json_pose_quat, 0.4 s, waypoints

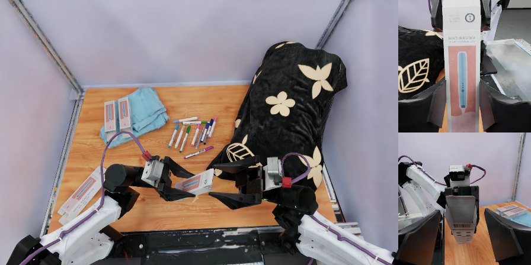R 138 -33 346, 16 88 44, 99 -15 -4, 68. L 142 29 271, -16 -98 14, -99 16 3, 48. Camera -34 21 902, 49 -2 -87, -2 -100 1
{"right": {"position": [0.138, -0.033, 0.346], "rotation": [0.560, -0.413, -0.331, -0.638], "gripper": 0.068}, "left": {"position": [0.142, 0.029, 0.271], "rotation": [0.581, 0.434, -0.494, 0.480], "gripper": 0.048}}

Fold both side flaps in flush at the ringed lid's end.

{"right": {"position": [0.135, -0.035, 0.347], "rotation": [0.562, -0.407, -0.335, -0.637]}, "left": {"gripper": 0.037}}
